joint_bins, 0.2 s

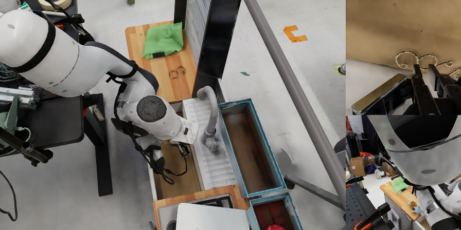R joints -37 85 14 -75 -11 170 -44, 634 -256 94, 26 6 -96, -30 95 -3, 18. Camera 549 -570 959, 7 45 -89, 99 -16 0

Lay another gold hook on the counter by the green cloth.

129 132 128 134 128 127 128 51
